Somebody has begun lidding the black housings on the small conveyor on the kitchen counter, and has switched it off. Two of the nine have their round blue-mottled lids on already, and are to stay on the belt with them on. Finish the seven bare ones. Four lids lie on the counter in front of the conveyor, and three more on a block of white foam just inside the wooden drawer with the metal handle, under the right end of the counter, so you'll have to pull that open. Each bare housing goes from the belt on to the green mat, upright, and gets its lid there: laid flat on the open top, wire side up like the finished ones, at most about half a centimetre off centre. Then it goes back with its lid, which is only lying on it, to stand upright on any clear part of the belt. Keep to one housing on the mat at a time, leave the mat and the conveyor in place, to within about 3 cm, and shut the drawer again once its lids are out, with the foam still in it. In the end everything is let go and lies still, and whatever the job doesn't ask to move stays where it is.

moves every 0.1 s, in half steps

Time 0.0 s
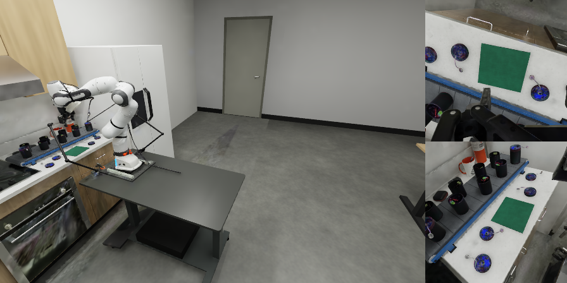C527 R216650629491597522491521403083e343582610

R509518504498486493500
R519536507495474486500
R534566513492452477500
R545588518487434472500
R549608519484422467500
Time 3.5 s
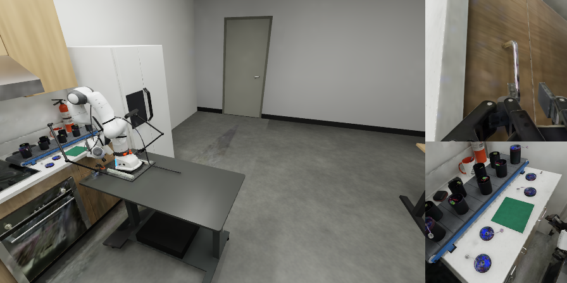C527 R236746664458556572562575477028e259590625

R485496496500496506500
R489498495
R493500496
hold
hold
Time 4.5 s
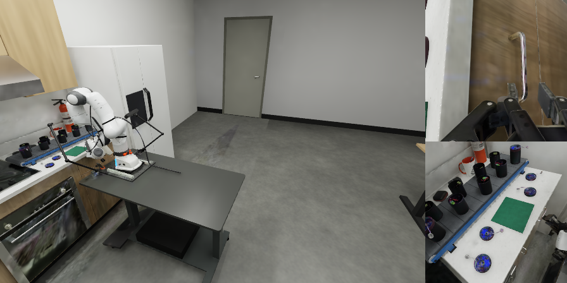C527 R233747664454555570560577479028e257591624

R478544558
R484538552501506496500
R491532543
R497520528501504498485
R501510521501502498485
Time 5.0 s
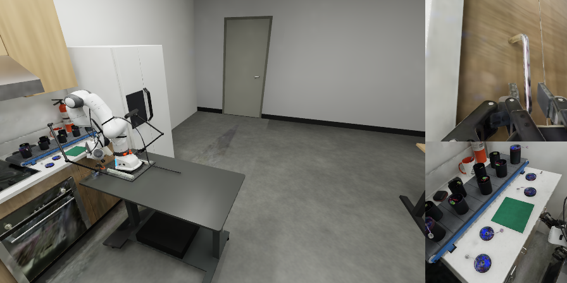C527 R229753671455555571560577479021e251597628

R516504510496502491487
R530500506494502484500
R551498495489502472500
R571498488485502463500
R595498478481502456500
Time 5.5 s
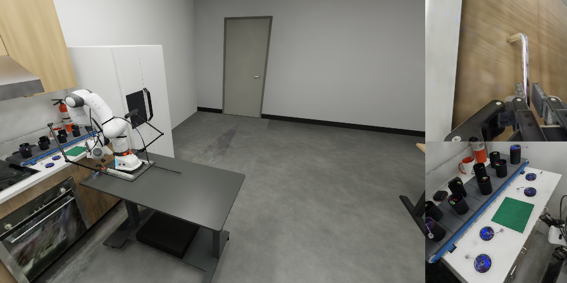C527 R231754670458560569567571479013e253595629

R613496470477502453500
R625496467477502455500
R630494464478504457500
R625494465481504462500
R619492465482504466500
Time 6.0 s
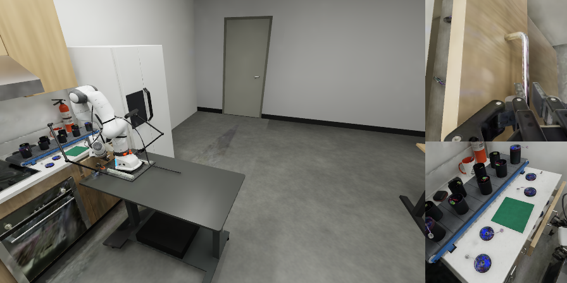C527 R244754665470573562580555474013e260589631

R607492470486506474500
R596492474489506479500e540474498
R579492482492506483500
R566490486493506486500
R550490490495506488500
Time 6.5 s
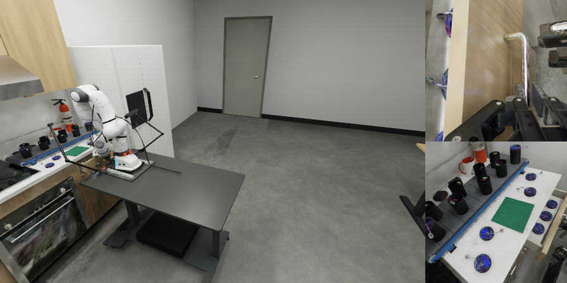C527 R255753661476578558584546472013e264587631

R539490492494506490500
R536492491494504490500
R536492491496504491500
R536492491496504491500
R534492490496504491500
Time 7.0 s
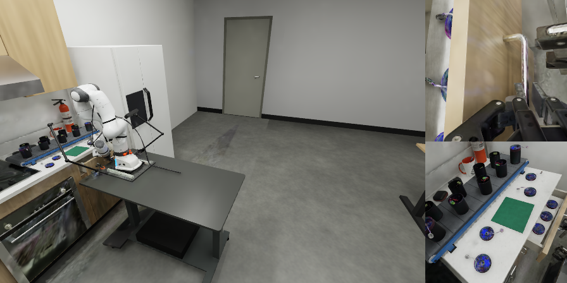C527 R256753661478578558585545471013e265586631

R533492492496504493500
R526494495497504495500
R515494498
R501496502
R491498504
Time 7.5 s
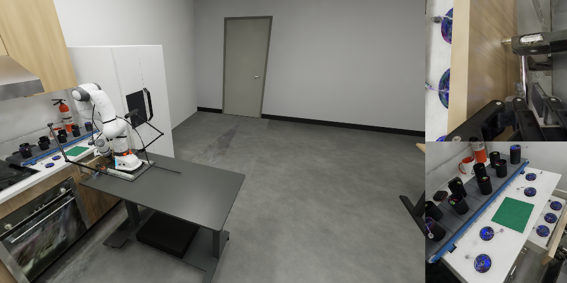C527 R262752660482580557585541469013e267585631

R484500504
R484500504
R484500504
R484500504
R484500504
R487500503
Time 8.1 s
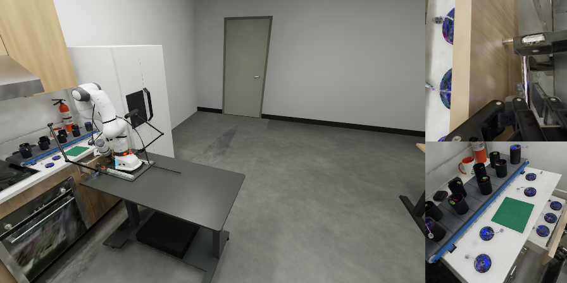C527 R261752660482580557585542468013e267585631

R489500503
R489500503
R486494505499500502500
R488488507497500503500
R489482510493502504500
R495476511486506505500
R498474508482506506500
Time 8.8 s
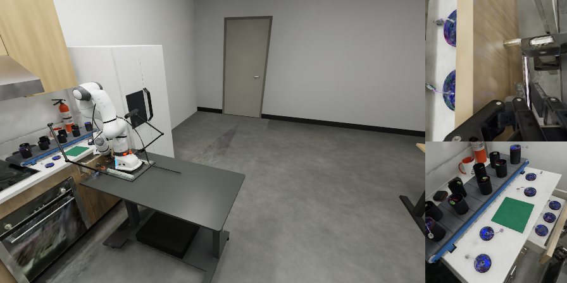C527 R260751661482581556584542467013e269584632

R502472509480506505500
R499470504480504505500
R496468499480502505500
R496468484479496503500
R499470471477492502500
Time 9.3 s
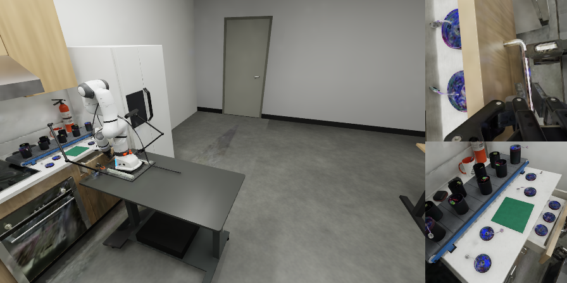C527 R259748660482587546583538459013e279579635

R505474452470488496500
R512476437465484493500
R513476421461480492500
R510474414459480491500
R493462403465478499500
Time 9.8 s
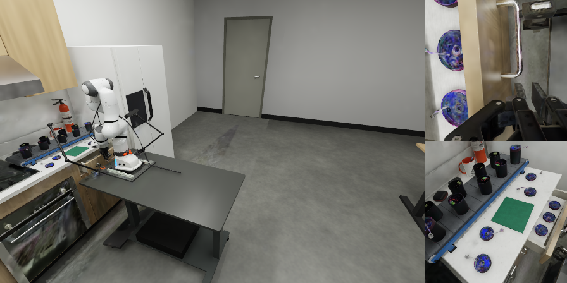C527 R258743648481595525588527462013e288576635

R476452394470480504500
R461446399477484510500
R453442405481486516500
R447442420487490517500
R442440429489494518500
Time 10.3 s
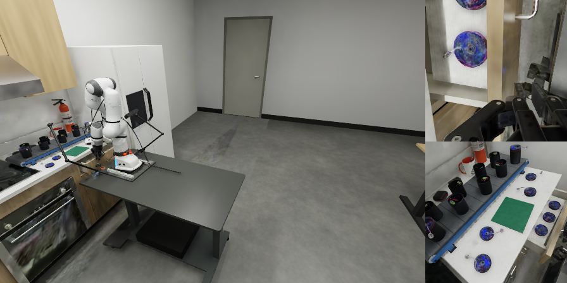C527 R248733631472596508591529469013e298574630

R422432436490502522500
R402422441489508526500
R383418457490518530500
R371418470489526532500
R377428494490540528500
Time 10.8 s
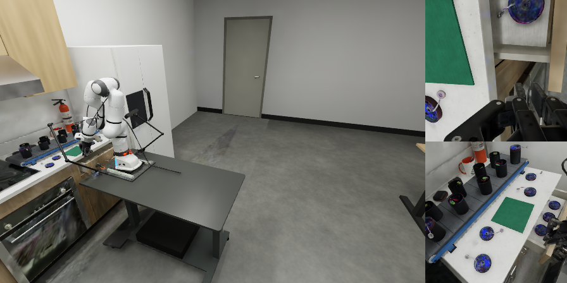C527 R226718623455589507581544460013e307573625

R386440515491550525500
R410460544493564519500
R430476568493570511500
R447486583494578509504
R455488592494584507500
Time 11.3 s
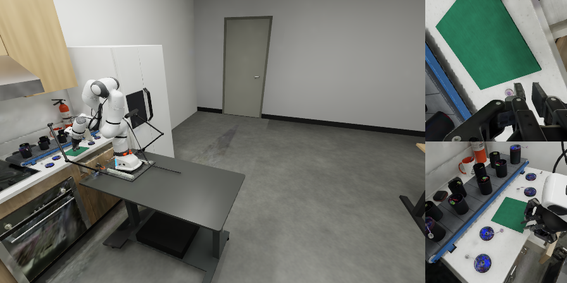C527 R206707630449583522550549428015e308573622

R442478586492582508520
R426466576487578509517
R415446546479552511526
R414434521471528509517
R425444503467510506516
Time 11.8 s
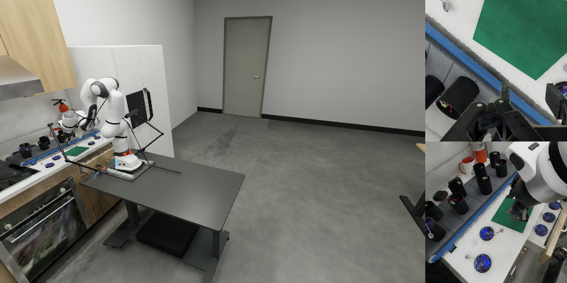C527 R189694640452583530514541410045e308573622

R437456489466502503507
R443468483468500502512
R440474476469498500506
R427478472469498500512
R413480471469498498507
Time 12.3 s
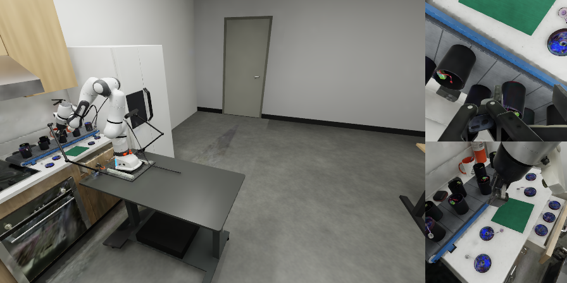C527 R176681637447584511512520403062e307573627

R394492472472500497513
R379500474476502496507
R353514469481506493515
R331524466482508491508
R315534464489512489509
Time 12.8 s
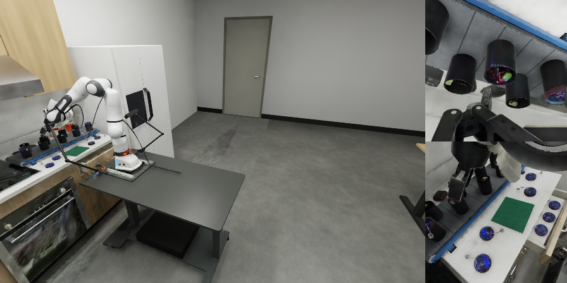C527 R153674630445583497509502400082e292575626

R309544464493516488500
R319552466499518487500
R333558466501522488500
R366570475501520488500
R394580486503516488500
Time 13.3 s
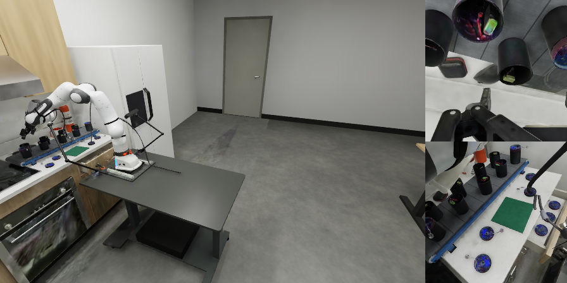C527 R124676623446584499500499400083e268584617

R434572501503510490500
R464560509503508490500
R484546512500506492500
R496536514498506491500
R500534515498506491500
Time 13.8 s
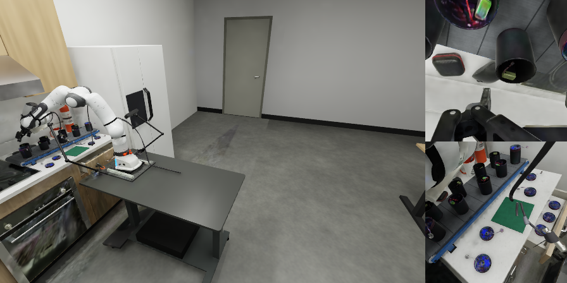C527 R117681622447585502499501400083e261589614

R503536511498506491500
R502532509500504492500
R499524504500504494500
R498514499
R499504498
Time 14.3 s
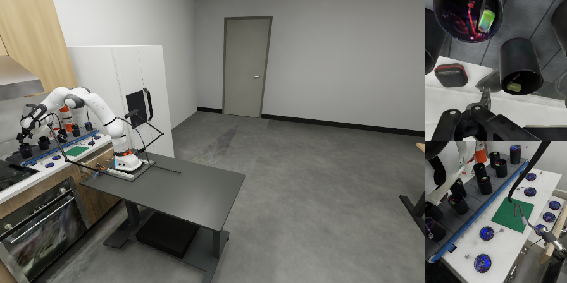C527 R117685623450587502496500400083e259591614

hold
R502496501
R503496503
R504498501
R504498501
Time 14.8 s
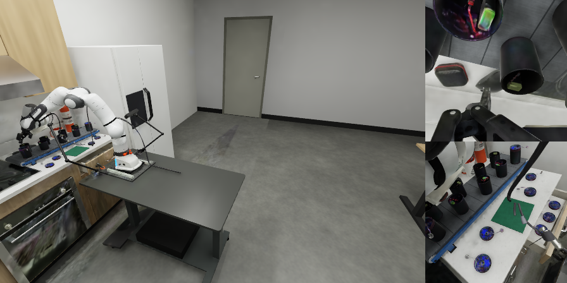C527 R117685623450587503496501400083e258591614

R504498499
R504498499
R504498499
R504498499
R490522499
R475546500
R465568501
R450580503
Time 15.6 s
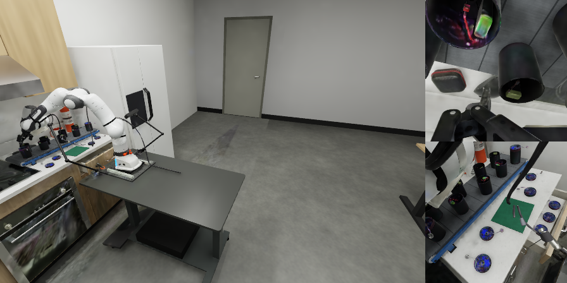C527 R117690623452588502496500400083e256593614

R447570505
R449554505502500507500
R458532503500500508500
R467516500500500508500
R473506499500500508500
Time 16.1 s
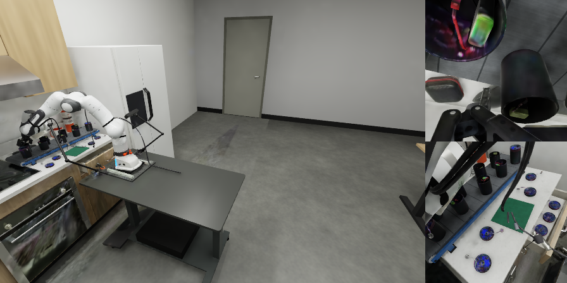C527 R112698624453588503496501400083e250599614

R478502498500500508500
R482502499500500506460
R482504499500500506460
R485506500498500506460
R490506499499498504460
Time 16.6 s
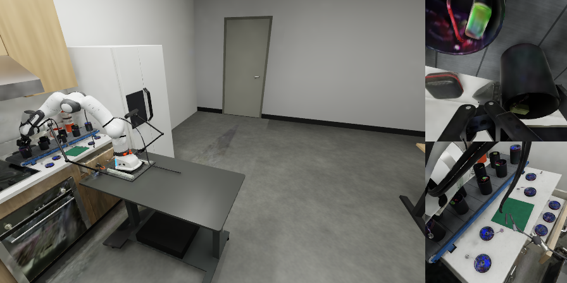C527 R110698624450587503495500400062e249600614

R494504500499498502460
R498504499502498501460
R489494510504498507460
R481484518507496512490
R473484532511496521490
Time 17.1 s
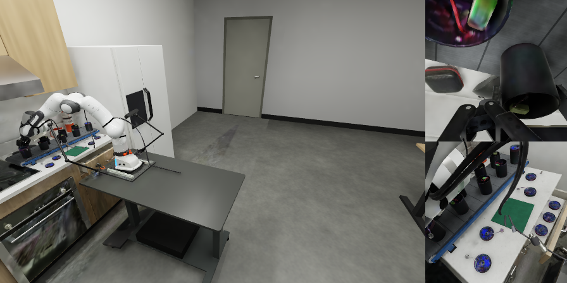C527 R108697625446584504497502400062e248601614

R470484542513494528490
R478480550513494530490
R491478551513494528490
R529440553511496520490
R563402550509496513490
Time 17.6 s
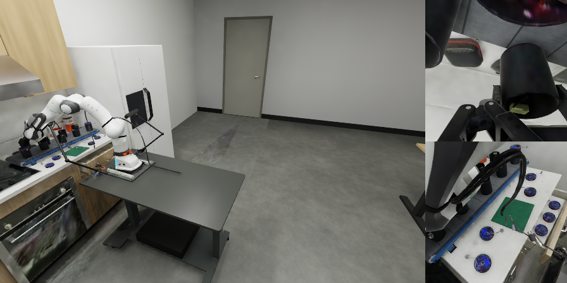C527 R103694635432572509497510401062e248601618

R606370536504498499490
R645352524499500489490e655368508
R680362517493500480490
R705384509489500472490
R718428506485500471490
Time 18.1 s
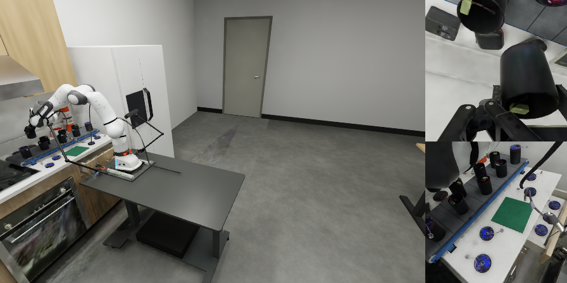C527 R120670643434574511497512401062e266586620

R721464509484500473490
R724520514481500478490
R723562516479500484490
R714598519479500486490
R701616522480500491490
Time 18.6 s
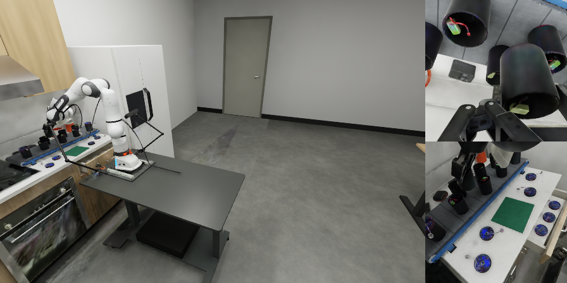C527 R152676651442582505495503400062e289576628

R684626524483502493490
R666628521485504494490
R621592503489502495490
R598582505491506494490
R583576514493510494490
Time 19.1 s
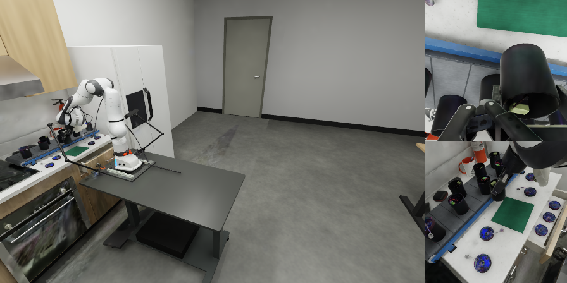C527 R175695660446584506489500401062e293575632

R567570520495514495490
R553564518498514493490
R538560506496512493490
R530558496496510493490
R526556488496508493490
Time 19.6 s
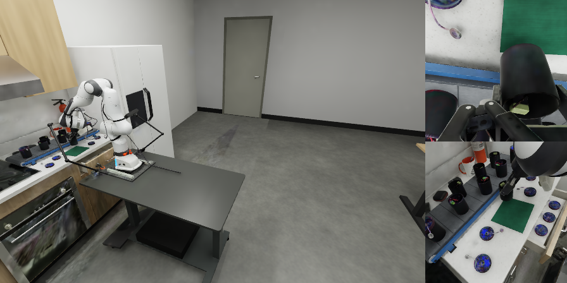C527 R181702667448585512480503402062e290576635

R524556481496506493490
R523556477493502494490
R523556475491500494490
R524556473491500494490
R521556475491500494490
